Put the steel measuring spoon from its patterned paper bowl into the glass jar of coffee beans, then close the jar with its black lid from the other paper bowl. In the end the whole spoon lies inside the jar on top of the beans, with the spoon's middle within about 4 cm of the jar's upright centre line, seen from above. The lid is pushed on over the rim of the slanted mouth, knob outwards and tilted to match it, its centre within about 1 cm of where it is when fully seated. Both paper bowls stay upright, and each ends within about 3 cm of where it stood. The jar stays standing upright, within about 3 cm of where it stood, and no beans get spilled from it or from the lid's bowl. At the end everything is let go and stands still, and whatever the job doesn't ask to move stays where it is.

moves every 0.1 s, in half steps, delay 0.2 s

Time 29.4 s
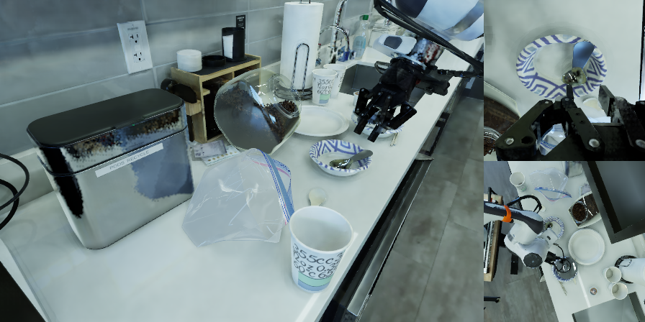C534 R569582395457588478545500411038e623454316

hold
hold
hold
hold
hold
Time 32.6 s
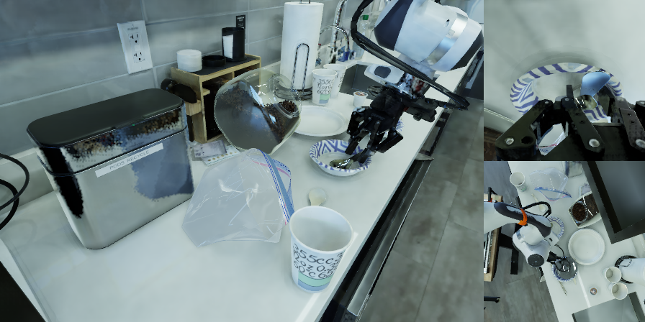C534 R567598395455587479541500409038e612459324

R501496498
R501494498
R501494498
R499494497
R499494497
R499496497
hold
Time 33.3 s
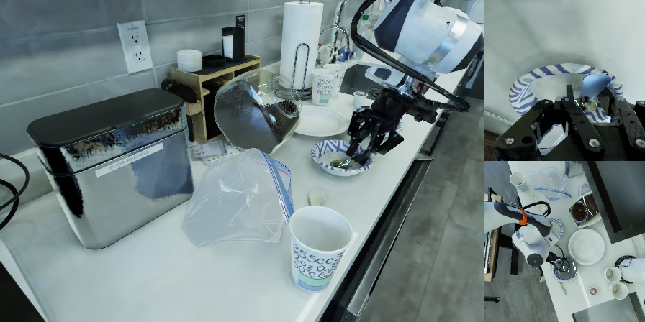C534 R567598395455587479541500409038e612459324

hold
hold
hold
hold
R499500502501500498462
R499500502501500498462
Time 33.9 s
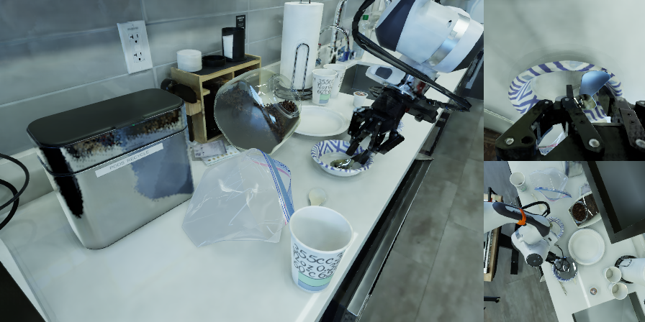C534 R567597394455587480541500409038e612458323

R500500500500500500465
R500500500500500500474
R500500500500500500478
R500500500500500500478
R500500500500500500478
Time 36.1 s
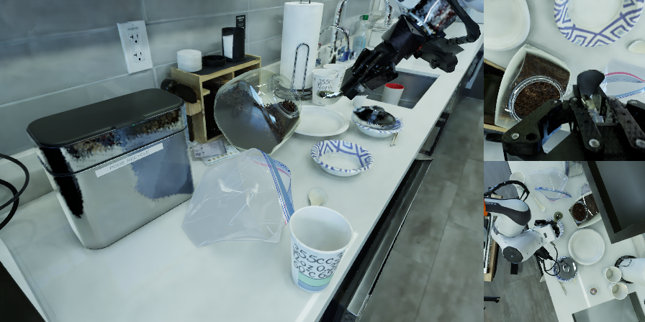C534 R555557404438578508495506400022e636452304

R442454526496564522490
R447460524494558519490
R451464521495550517490
R466478514496534511490
R478488511495520507490
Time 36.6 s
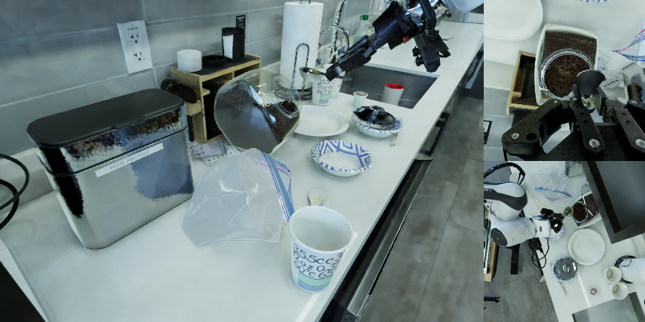C534 R545549409436570533457503410022e636451301

R487494512496510505490
R489496511497506503490
R487496510
R487496510
R487496510
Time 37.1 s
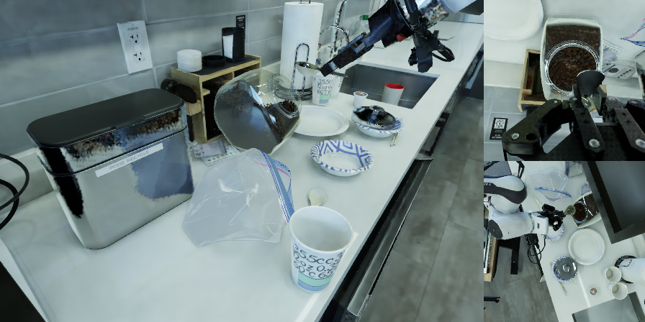C534 R544547409437568537450501413022e635451301

R488500508
R493504508
R495506507
R500506506
R500504504
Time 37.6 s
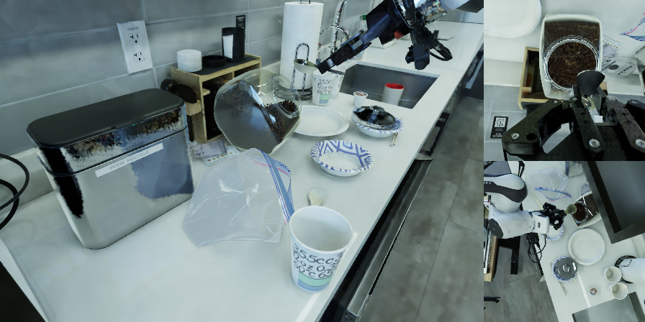C534 R542546410437568537449500414022e635451301

hold
hold
hold
hold
R491528505
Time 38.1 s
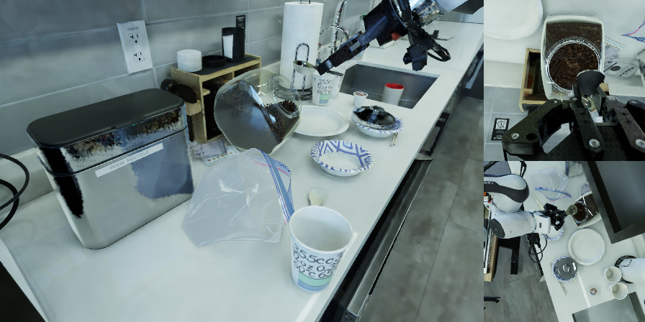C534 R542547410437568537449500414022e633451303

R485556511
R485560516
R474572528
R462574536503496497490
R466554532504494500490
R455546536504494501490
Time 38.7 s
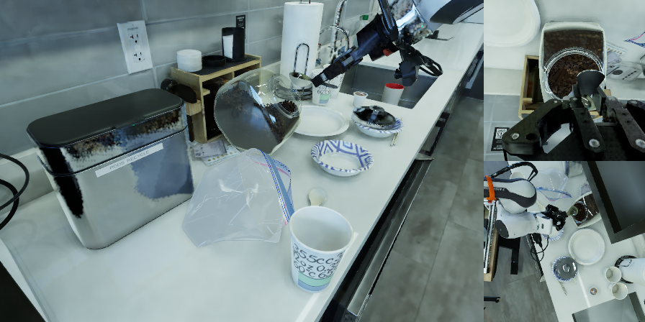C534 R539558412438568538447499415022e624453308

R445538540505494504490
R437532544507494505490
R434532547507494505490
R441532541507494505490
R449530536505496504490
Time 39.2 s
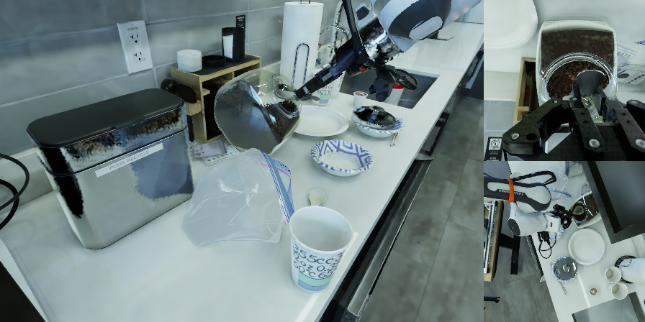C534 R530565418436567539448499415022e612456314

R456528530505496504490
R459526527506496507490
R462524524506494507490
R468522520507494505490
R475518520505496504490
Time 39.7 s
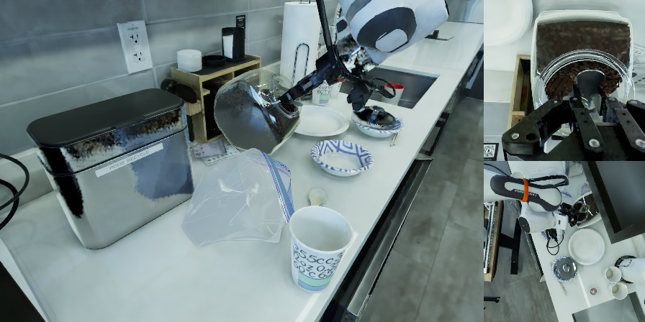C534 R523570422435565539447499415022e603459318

R483510515505496504490
R484506513505496504490
R485506511504496506490
R484506513504496506490
R484508513504496506490
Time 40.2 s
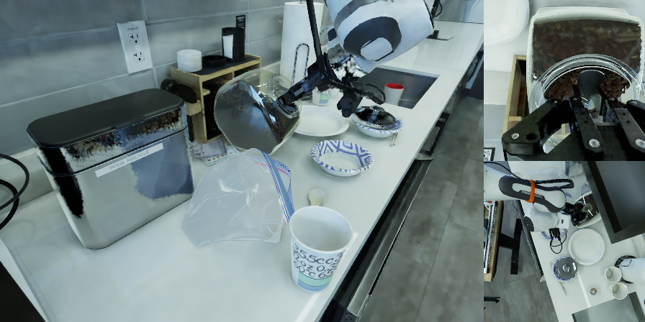C534 R520573424435564540447500415022e599462321

R487508512505494504490
R489504511503494503490
R494500510503496503490
R495498507503496503490
R498496506503496503490
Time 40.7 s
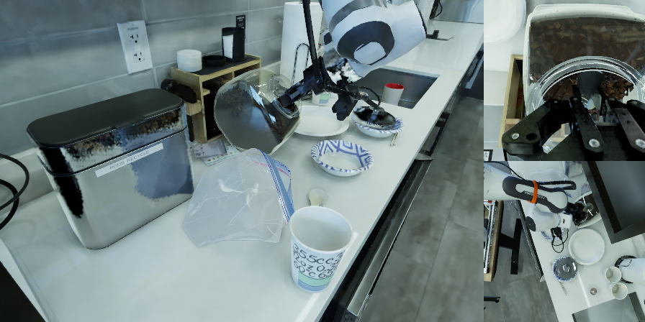C534 R518575425434563540448500415022e597463321

R499496504503496503490
R499496504503496503490
R499498504
hold
hold
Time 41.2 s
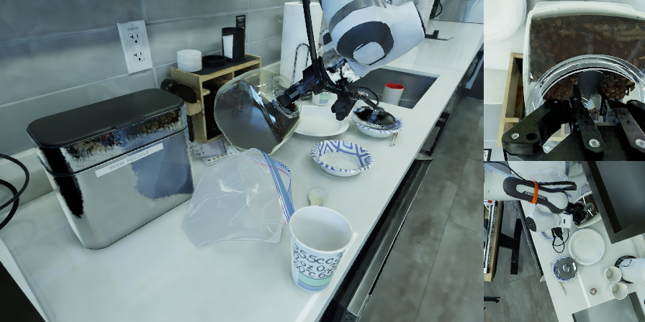C534 R518575426433562540449500414022e597464322

hold
hold
hold
R500498500500500500514
R502498501500500500506
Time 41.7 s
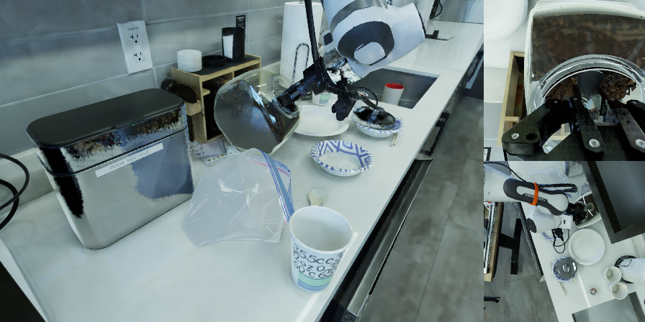C534 R518575426432562540449500414022e597464322

R502498501500500500506
hold
hold
hold
hold
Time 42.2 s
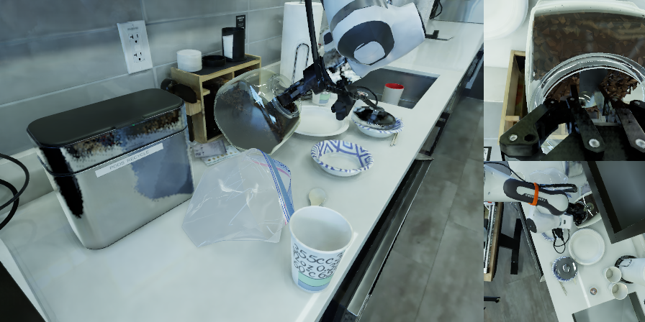C534 R518574426432562540449500414028e598463322

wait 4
R520484487500500500505
R538468474500500500505
R557450465500500500507
R572436456
R594422447499500497509
R610414441497500497506
R617426450491502490512
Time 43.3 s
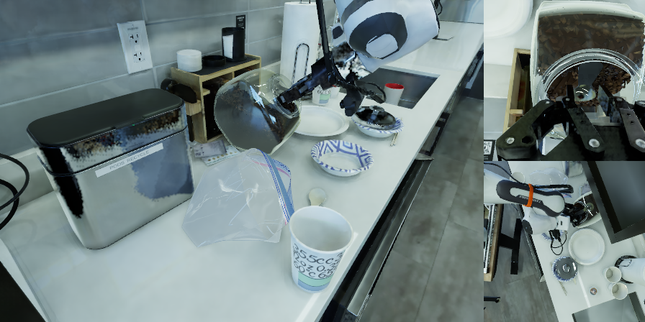C534 R524569423432562540450501414038e605459319

R618442463488502487507
R612458474485502483506
R606482493482504480507
R602500509482506475507
R592512518480506475505
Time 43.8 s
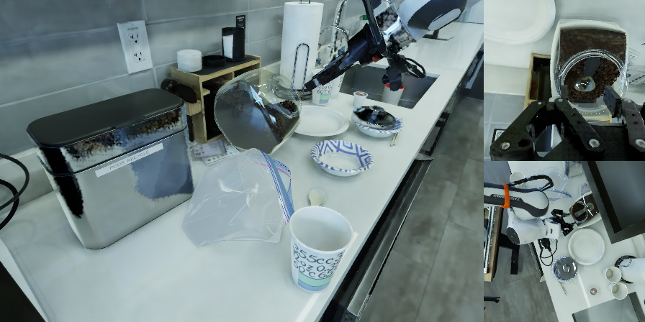C534 R544558420438570536451502413052e621453312

R585520524478504474506
R583524529478504474506
R577522533478504474500
R577522544479504472506
R576522552480506470506
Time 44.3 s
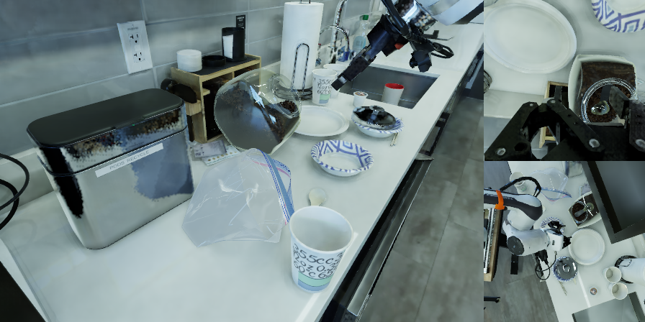C534 R561561425452583528451501413063e625453312

R571524554480506470505
R571526559480506468506
R574528562478506468506
R572526561480506468506
R576526563481506467506
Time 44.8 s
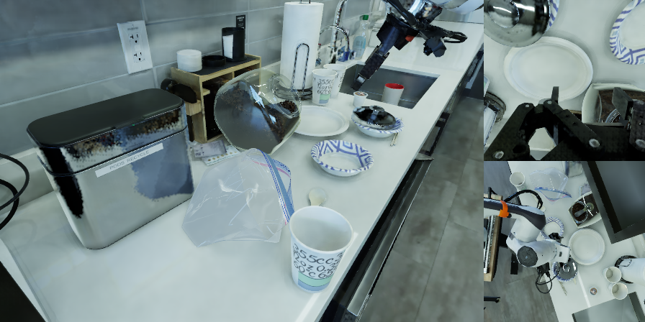C534 R575565432467593518451500413076e623455317

R576526563481504467506
R570522561483504467505
R551516551486506475500
R542514545490506477506
R538510539489506478506
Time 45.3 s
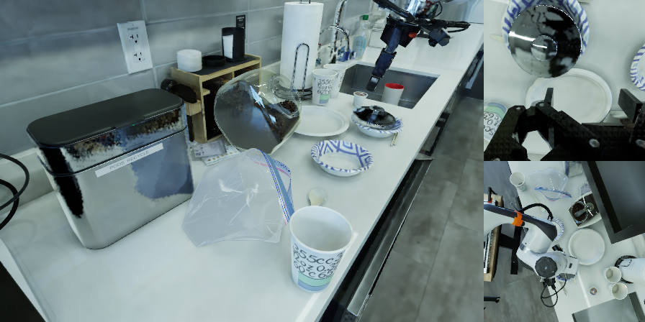C534 R588569440484598508451499413082e617458325

R538508535491506479505
R536504534492506482500
R533504530493506484500
R528502526493506484500
R524500525494504487500
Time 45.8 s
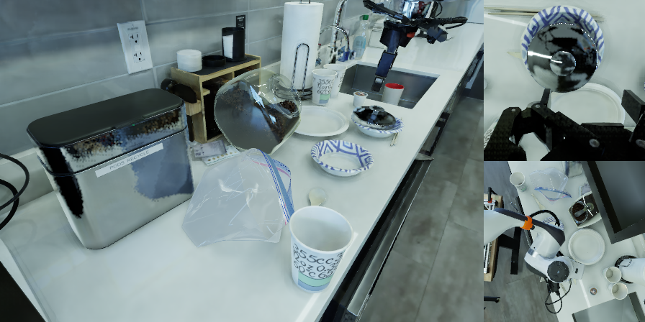C534 R594571444492600503451499413088e613462331

R523500524494504487500
R523500522494506487500
R522500522496506488500
R517498517497506490500
R513496516499506491500
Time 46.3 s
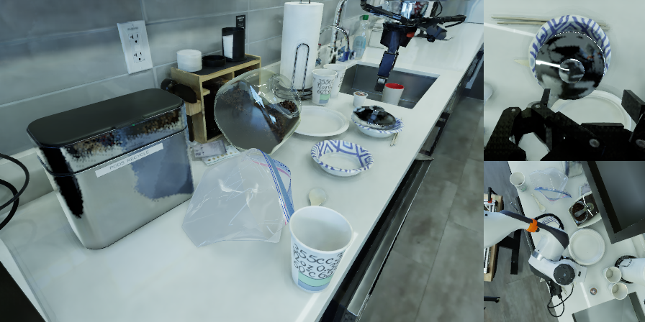C534 R597573446497600500451499413088e611464334

R510494513499504493500
R508492512499504493500
R509492510499504493500
R509494510499504493500
R507496509500504494500
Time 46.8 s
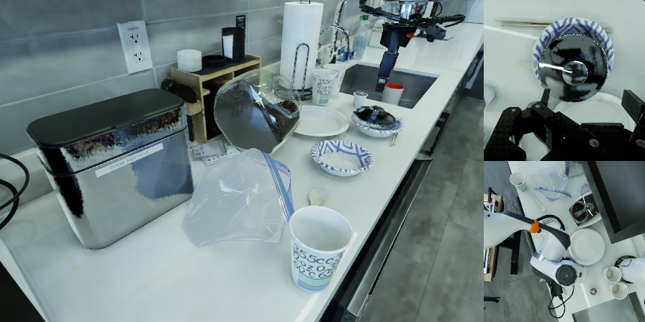C534 R598572447498600500451499413088e611464335

R503498508
hold
hold
hold
hold
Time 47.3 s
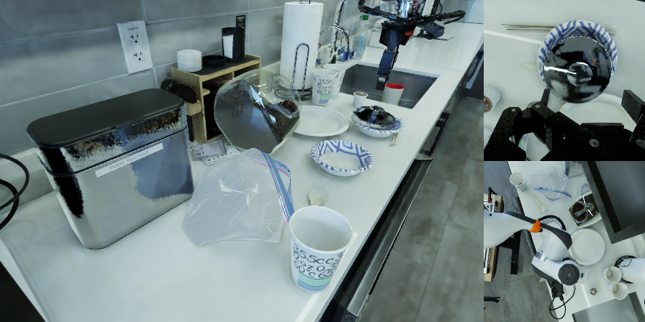C534 R599572448500600500450500414088e610465336

hold
R501524496497500497488
R505546493496500494488
R504548495496500494490
R503554497496500494491
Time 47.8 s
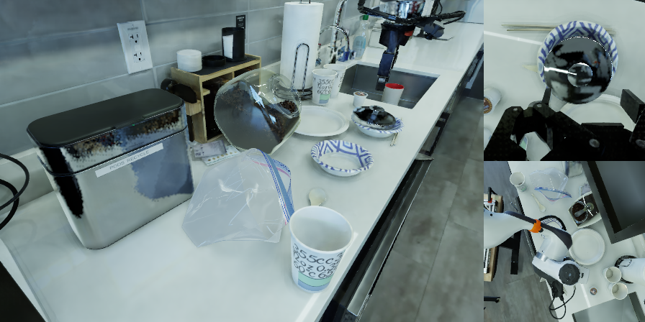C534 R599574448502600499449500414077e609466337

R500550500498500495492
R499540504501500496494
R495534507
R496530509
R494528509
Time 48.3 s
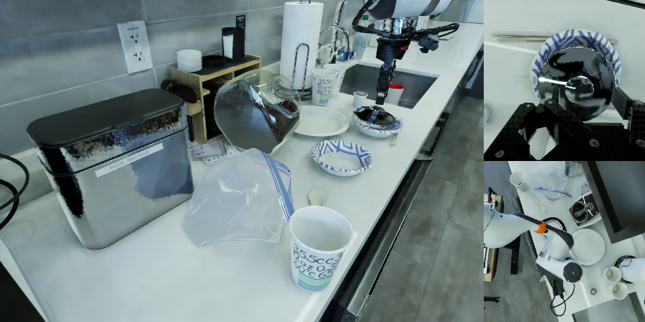C534 R601582446506600495449498414068e607469340

R494522509
R495520507
R495522507
R495524507
R494526504
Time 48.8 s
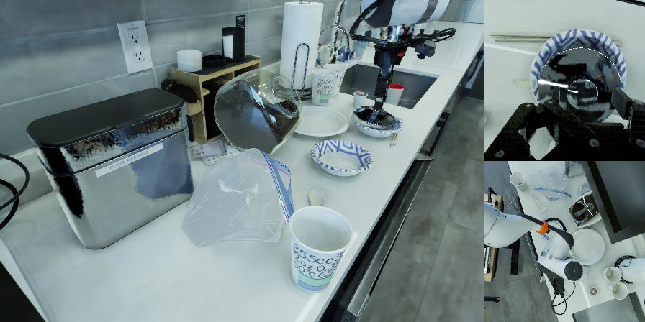C534 R601586446507600495449499414068e606470341

R494522504505500504500
R494518504504500506500
R494512504504500506500
R493508506504502506500
R493506506506500507500
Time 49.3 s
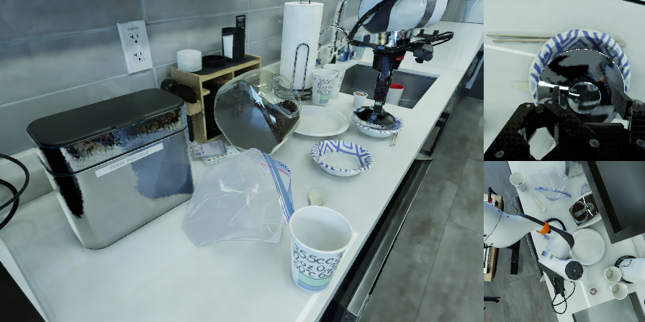C534 R601588446508600494450499414068e605471342

R491506505506500507500
R492506503504500506500
R494506498
R495502496
R498500495
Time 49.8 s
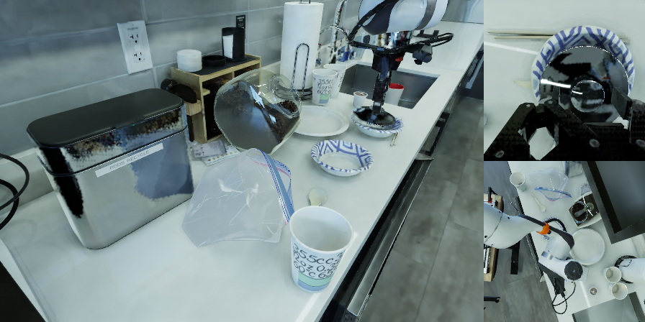C534 R600589448506600496449500414068e605471342

R498498495
R500496496
R500496496
R500494496
R499494497
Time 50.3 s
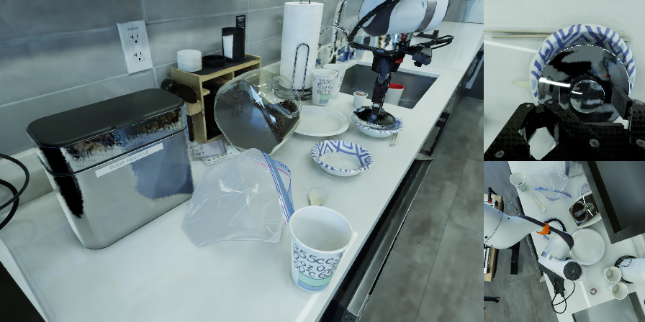C534 R600590447506600496449500414068e606471342

R499496497
hold
hold
hold
hold
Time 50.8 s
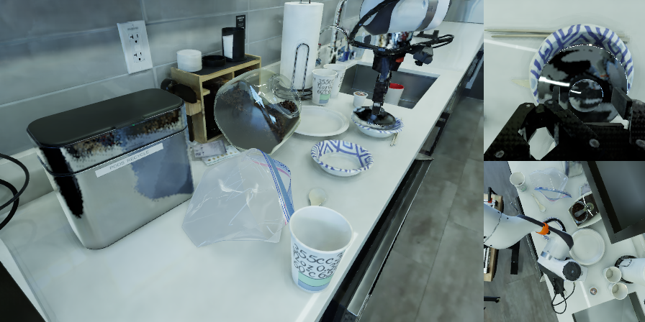C534 R600589447505600497450500414068e606471342

hold
R500500500500500500460
R502500501500500500460
R502500501500500500460
R502500501500500500460
R502500501500500500460
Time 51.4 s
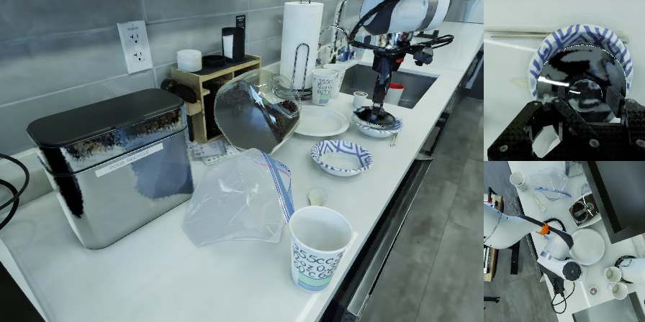C534 R600589447505600496450499414045e606471342

R500500500500500500460
R500500500500500500460
R500500500500500500460
hold
hold
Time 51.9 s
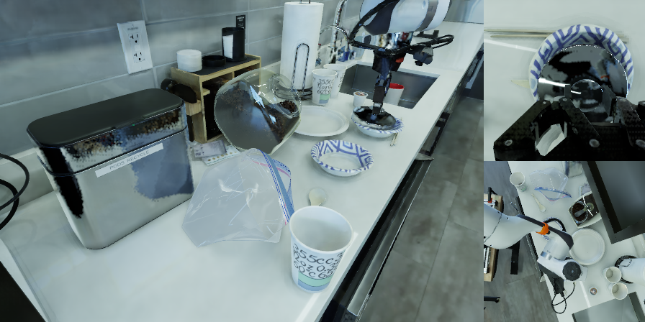C534 R600589447505600497450500414042e607469341

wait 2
R502470501
R502438501
R490396494501500503490
R483362484501500503490
R450364463506502511490
R422380443510502517490
R396416420513504522490
R381444405514504525490
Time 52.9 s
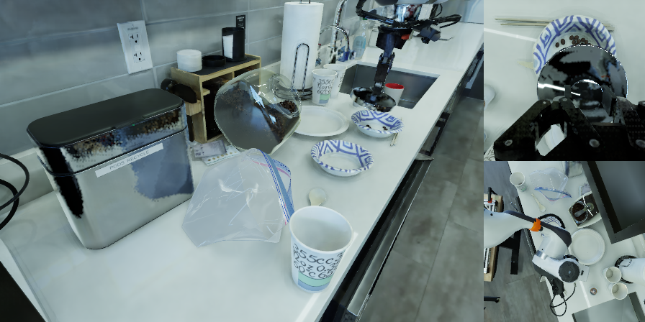C534 R593569446497600502451500413042e612463333

R375462403517504528490
R373468404519504533490
R375468404518506535490
R378466406518506535490
R379464408518506535490
